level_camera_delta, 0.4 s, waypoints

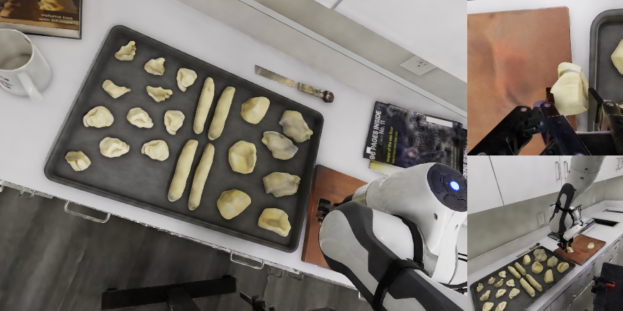R 449 625 2, 15 98 -13, -93 18 32, 39. Camera 724, 31 93 21, 95 -32 0

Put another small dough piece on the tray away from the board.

R355501533504492507461
